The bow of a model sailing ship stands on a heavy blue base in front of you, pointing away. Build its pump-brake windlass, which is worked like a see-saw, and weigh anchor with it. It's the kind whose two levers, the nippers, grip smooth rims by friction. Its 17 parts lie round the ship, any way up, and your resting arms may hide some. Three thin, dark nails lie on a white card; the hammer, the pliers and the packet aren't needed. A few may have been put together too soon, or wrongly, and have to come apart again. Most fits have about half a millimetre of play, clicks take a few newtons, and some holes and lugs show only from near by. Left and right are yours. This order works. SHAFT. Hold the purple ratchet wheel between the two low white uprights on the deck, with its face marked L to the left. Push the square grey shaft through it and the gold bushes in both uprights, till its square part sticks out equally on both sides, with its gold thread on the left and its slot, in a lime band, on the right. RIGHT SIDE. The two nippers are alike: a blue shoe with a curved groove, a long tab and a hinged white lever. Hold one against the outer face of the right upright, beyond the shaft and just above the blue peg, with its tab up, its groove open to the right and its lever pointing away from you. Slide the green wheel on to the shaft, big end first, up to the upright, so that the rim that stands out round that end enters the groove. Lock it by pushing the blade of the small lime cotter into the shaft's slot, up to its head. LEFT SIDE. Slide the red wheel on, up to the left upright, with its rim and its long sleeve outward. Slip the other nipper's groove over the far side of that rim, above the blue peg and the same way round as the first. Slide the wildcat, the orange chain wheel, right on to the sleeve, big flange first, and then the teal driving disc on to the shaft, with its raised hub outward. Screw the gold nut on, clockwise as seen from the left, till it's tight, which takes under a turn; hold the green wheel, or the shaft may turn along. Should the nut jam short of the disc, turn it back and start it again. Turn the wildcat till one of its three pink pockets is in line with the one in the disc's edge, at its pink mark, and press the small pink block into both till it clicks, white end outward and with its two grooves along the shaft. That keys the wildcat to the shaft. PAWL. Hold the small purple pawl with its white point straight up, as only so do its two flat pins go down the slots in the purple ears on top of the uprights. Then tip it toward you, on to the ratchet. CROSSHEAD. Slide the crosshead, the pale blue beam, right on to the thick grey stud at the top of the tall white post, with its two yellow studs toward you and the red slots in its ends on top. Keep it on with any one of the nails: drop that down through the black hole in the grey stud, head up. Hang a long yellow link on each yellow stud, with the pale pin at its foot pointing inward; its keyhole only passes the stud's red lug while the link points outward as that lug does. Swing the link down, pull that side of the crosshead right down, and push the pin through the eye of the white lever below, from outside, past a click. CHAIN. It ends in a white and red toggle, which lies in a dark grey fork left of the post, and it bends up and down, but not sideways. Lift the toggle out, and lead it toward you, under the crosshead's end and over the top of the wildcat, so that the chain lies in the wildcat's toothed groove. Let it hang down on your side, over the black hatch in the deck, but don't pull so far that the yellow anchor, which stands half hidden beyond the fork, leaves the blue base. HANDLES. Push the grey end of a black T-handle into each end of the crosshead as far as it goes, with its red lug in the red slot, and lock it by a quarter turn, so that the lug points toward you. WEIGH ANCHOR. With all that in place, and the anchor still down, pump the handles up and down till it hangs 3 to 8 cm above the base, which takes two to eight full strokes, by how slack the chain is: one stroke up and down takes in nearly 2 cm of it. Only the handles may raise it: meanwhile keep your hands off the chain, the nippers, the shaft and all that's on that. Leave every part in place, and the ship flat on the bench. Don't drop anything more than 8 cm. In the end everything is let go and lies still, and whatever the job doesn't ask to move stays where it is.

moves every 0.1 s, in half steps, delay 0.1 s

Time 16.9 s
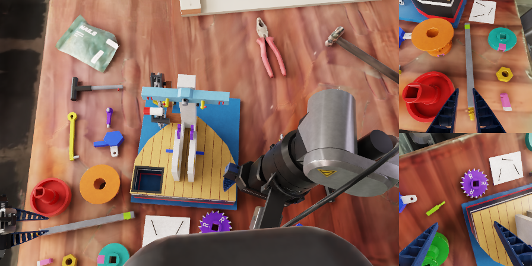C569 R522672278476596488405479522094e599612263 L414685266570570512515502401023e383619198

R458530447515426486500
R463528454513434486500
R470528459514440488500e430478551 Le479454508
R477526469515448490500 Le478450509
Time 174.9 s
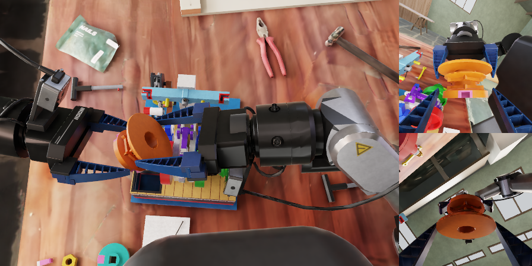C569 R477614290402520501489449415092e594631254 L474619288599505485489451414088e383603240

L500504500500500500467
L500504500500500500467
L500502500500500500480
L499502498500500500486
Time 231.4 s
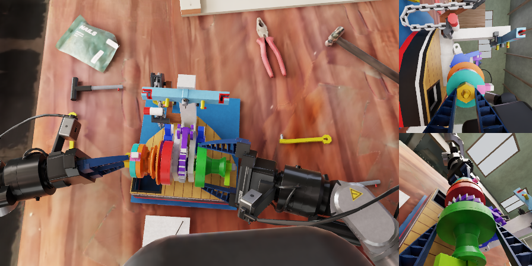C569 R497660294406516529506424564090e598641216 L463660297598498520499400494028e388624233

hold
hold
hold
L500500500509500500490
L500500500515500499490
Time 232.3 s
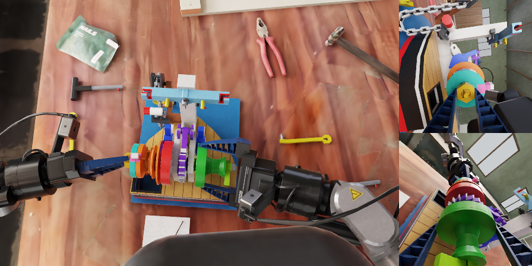C569 R497660294406516529507424565090e598641217 L463660297598496520499401487028e389625233

hold
hold
R500500500
R500502500501498497490
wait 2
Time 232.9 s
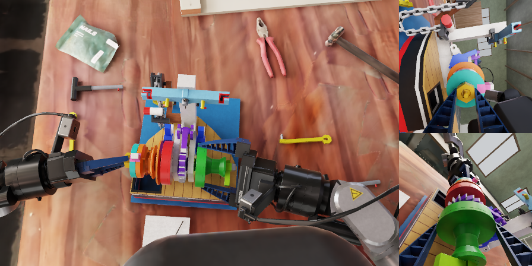C569 R497660294405516528506424565090e598641217 L463660296598496520499401486028e389625233

hold
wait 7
L500500500506500499490
L500500500513500500490
L500500500500500500490
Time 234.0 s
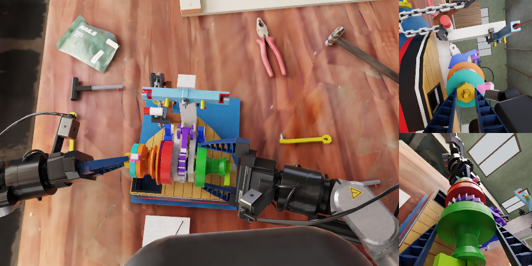C569 R497660294405517528505423564090e598640217 L463660296598495520498401483028e389625233

L500500500500500500490
hold
hold
hold
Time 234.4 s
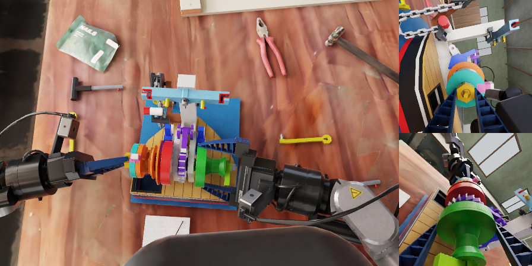C569 R497660294405517528505423564090e598640217 L463660296598495519498402482029e390626233

hold
R500500500498502501514 L500500500500500500514
R500500500498502501512 L500500500500500500513
R499500498500500500509 L500500500500500500509
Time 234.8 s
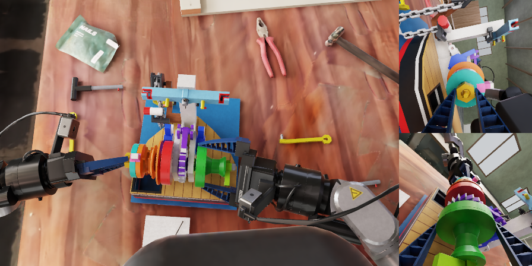C569 R497660294406517529506424565099e598640217 L463660296598495519498402482040e390626233

hold
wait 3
R521496494
R545492486
R553474473490496494500
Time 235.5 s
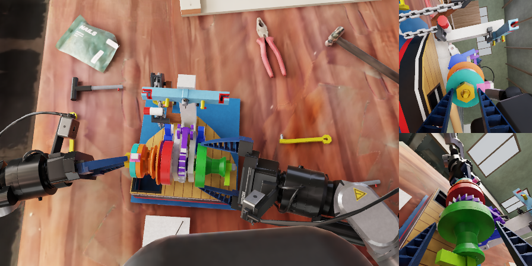C569 R500660293405517528505424564100e600638216 L463660296598495519498402481040e390626233

R551458459483492488500
R556454469475488472460
R565464483463488458460
R580502529466494446460
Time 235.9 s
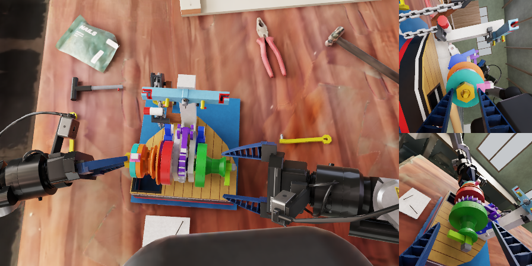C569 R511653286407534518492438578077e612623219 L463660296598495519498402481040e390626233

R593542567470500437463
R599560584475510437476e493442602
R595560586478514439490e479476591
R593560576482518442500
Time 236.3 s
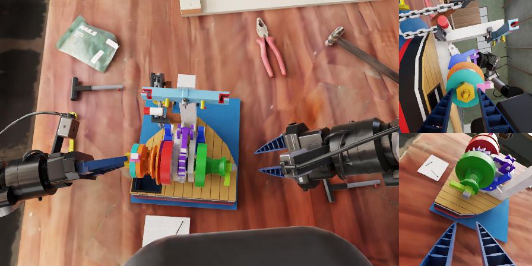C569 R531663297432573507474468591032e617604239 L463660296598495519498402481040e390626233

R589556574484522443500
R583552561487522448500
R575544554492522453500
R567538544492520457500
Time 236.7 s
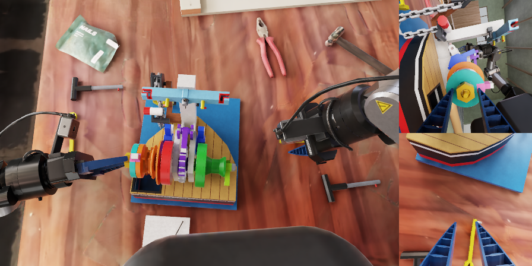C569 R551676310469595505481489598031e610604253 L463660296598495519498402481040e390626233

R557534538494516462500
R546528533495514469500e469488545
R540524525495514473500e472482541
R522510518499506485500
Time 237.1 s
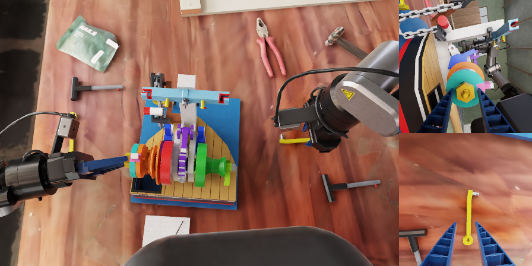C569 R564683317495600502492498600031e604604262 L463660296598495519498402481040e390626233

R503502505
hold
hold
R496512502
R496526502500502500500
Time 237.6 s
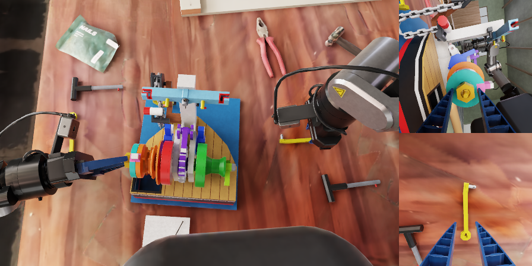C569 R566684319500600502493498600031e602603265 L463660296598495519498402481040e390626233

R497530499
R499526498e496490509
R500516500e496480511
R504508503
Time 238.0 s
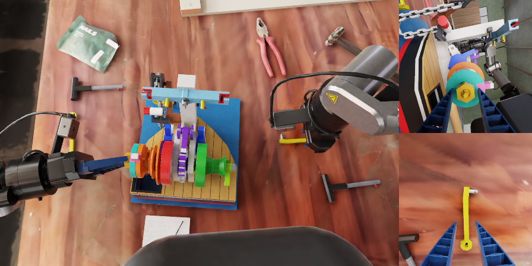C569 R565689318499600501494499600031e601604265 L463660296598495519498402481040e390626233

R502510504
R498512501
R498514501
R498514501e495492507
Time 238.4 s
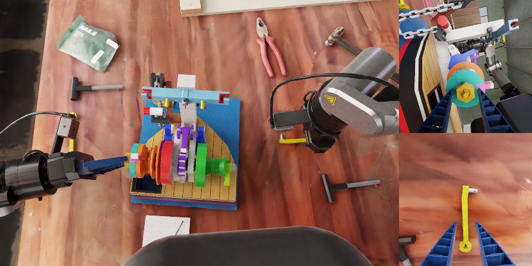C569 R565691319500600502494498600031e601603266 L463660296598495519498402481040e390626233

R500514500e496488509
R503506501
hold
hold
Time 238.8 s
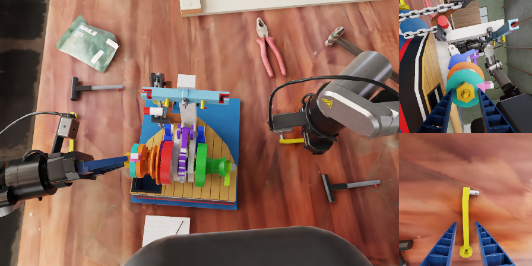C569 R565694319500600502494498600031e600602267 L463660296598495519498402481040e390626233

R500500500500500500469
R500500500500500500469
R499500503500500500483
R499498503500500500492
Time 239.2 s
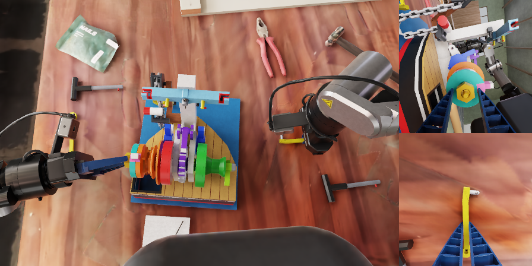C569 R565694319500600502494498600008e600602267 L463660296598495519498402481040e390626233

R498498501500500500492
R497500499500500500492
hold
hold
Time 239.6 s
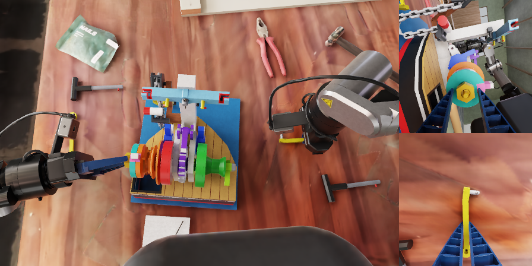C569 R565693319500600502494498600008e600601267 L463660296598495519498402481040e390626233

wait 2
R500478500
R500454500
R493438495496510505492
R484434486493520508492
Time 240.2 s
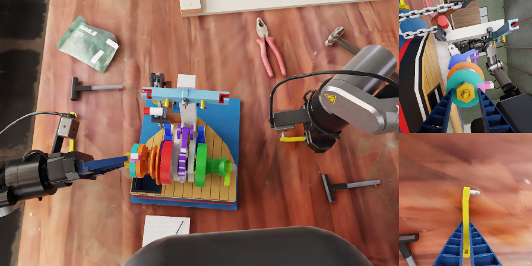C569 R565688318500600500496500600008e601599267 L463660296598495519498402481040e390626233

R464438469484536513492
R450446451474550515492e498468505
R439446441468556516492e496468509
R439442437464558514492
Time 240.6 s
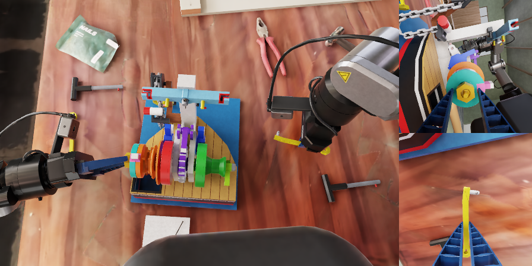C569 R556676309488598486525517595008e601594267 L463660296598495519498402481040e390626233

R435440434460558514492
R433438435459558512492
R433436438456556511492e504476498
R434434437454554510492e506472495
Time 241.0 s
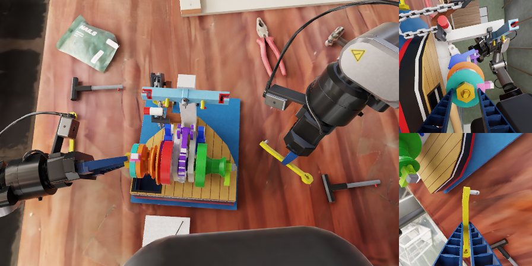C569 R541663294468588466559547566008e601591267 L463660296598495519498402481040e390626233

R440436443452552507492 L478502496
R438436444450550507492 L455504491
R436438445450550507492 L453488474512502510500
R436440445447550507492 L464468460524508517500
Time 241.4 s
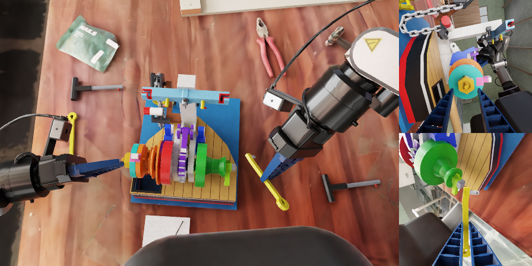C569 R527649281447571453573566517008e603588266 L457660294598496519499402480040e388624232

R438448449447546507492 L498442447541520519483
R440456452447544507492 L528426441552528518483
R447464457451540505492 L549424450557534516491
R453468461454534503492 L557434462562538516500
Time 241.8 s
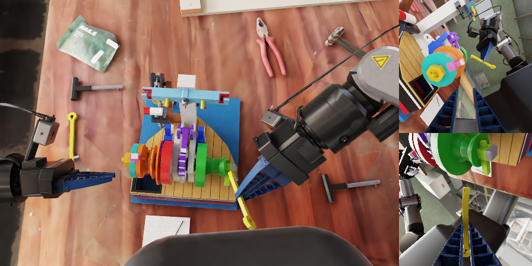C569 R513638271427549451567566467008e607588261 L459649284600505503506413451024e382613229

R460472469461530502492 L562444477564542512500
R466476472465526502492 L561452487564542512500
R472480476470522502492 L562466489564544510500
R476484479474518502492 L561476492563544509500
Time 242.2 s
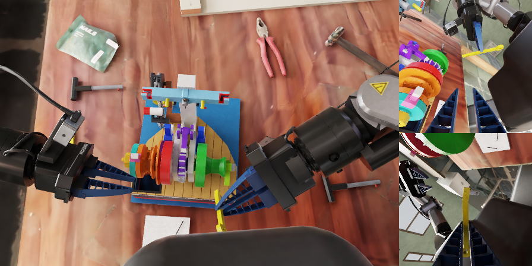C569 R504631265416533457554552434008e610588257 L472639278595522477491449414024e383607238

R487492488487510500492 L558484491562546507500
R498498496 L555486490562548507500
L555488492559550506500
L553488493557550507500
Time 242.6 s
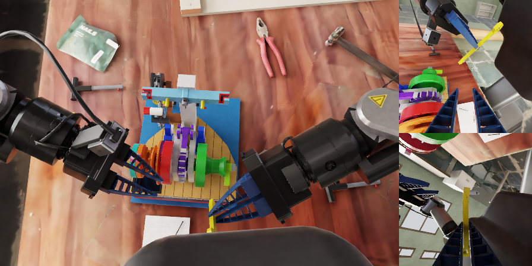C569 R502630263414530459551548429008e611587256 L482637277584539462466484408024e390606250

L549488495555548506500
L545488495555550506500
Re497486504 L538490496548548507500e549448556
Re497486504 L535488498543544505500e547440548
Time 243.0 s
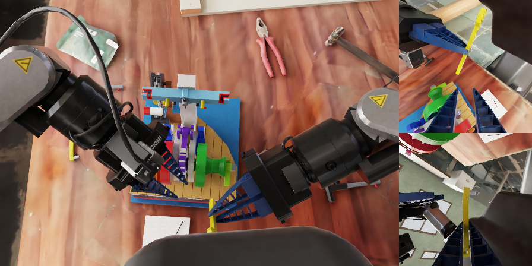C569 R502630263414530459551548429008e611587256 L492636276566559454435515425024e400602263

L527490500535538507500
L522490500530534505500
L519492502524528503500
L516492501521524505500e530452519
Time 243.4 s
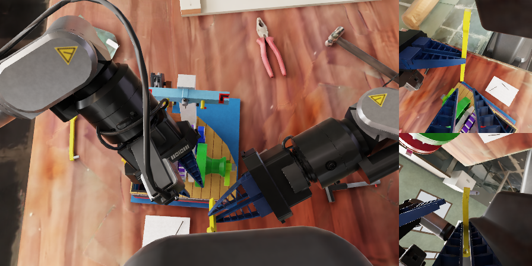C569 R502630263414530459551548429008e611586256 L497634276552573455418528450024e409593270

L509496500511514504500e516458510
L501496502
hold
hold
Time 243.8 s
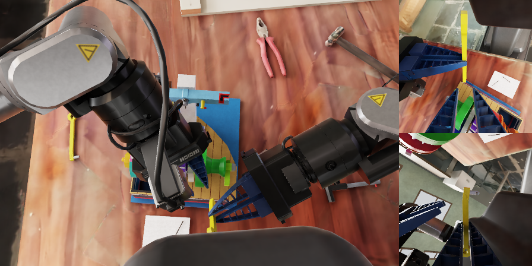C569 R502630263414530459551548429008e611586256 L499633276546577456413529459024e412588273

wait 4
L509512495501500497500
L513522491
L511522490499502498500
L511518490e503482501
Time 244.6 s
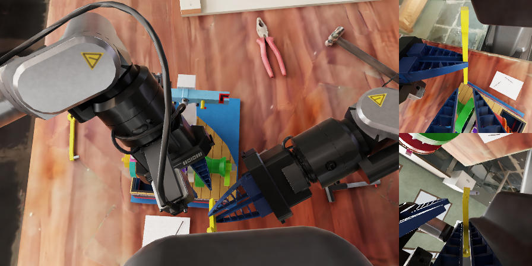C569 R502630263414530459551548429008e611586256 L500636275548576456414531460024e412589272

L511516490e500474500
L505514493
L504508494
L504508495
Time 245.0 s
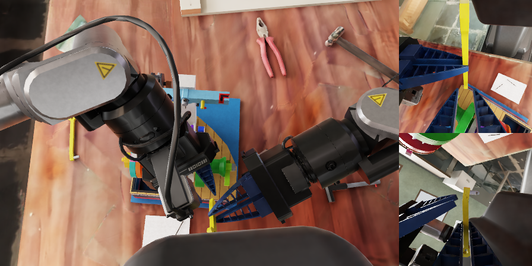C569 R502630263414530459551548429008e611586256 L502638273548576456414531460024e412586273

L504508495e503486501
L505510493e503482501
L504510494
L504508494
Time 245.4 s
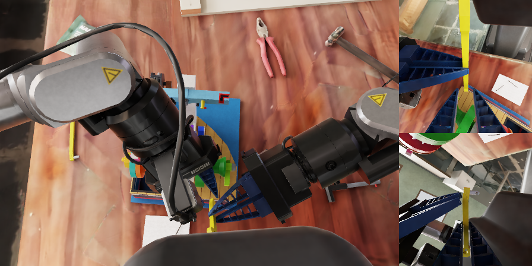C569 R502630263414530459551548429008e611586256 L503640272548576456414531460024e413585273

L503504496
hold
L502502499500500500477
L502502499500500500477
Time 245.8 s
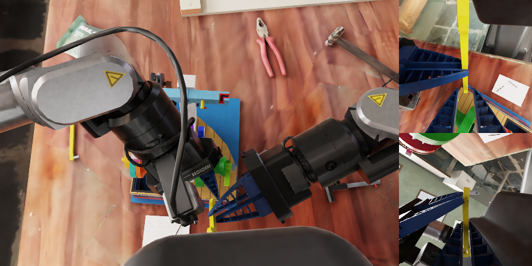C569 R502630263414530459551548429008e611586256 L503640272548576456414531460017e413585273

L501502497498500501490
L499500498498500501495
L500500500500500500495
L500500500500500500495
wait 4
R498500501501500502514
R498500501501500502513
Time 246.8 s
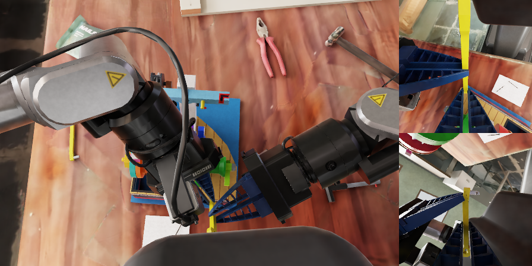C569 R502630263414530459551548429009e611586256 L503641272548576456414531460006e413585273

R500500500498500501510
hold
hold
hold
